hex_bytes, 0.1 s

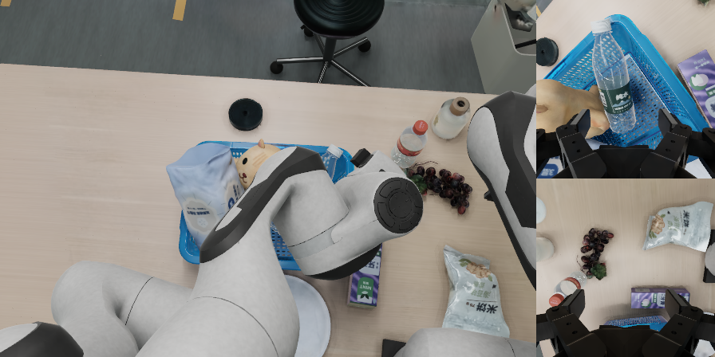R 373 743 319, -1 100 0, -17 0 -99, 85. L 113 861 305, -14 93 34, 74 33 -59, 74. Camera 1055, 0 92 38, 100 0 0

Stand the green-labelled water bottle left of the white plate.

80080080080080080000380D7E582F81E80077B216
